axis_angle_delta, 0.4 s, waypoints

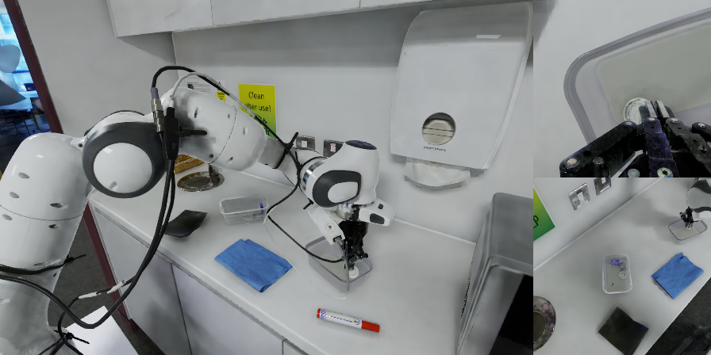R 625 -286 31, 0 -1 -100, 55 83 -1, 6. Camera 58 -550 574, 65 64 -42, 69 -73 -4

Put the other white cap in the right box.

position: -0.4 0.3 -0.3; rotation: 0.81 0.07 -0.59 0.8; gripper: 2.1
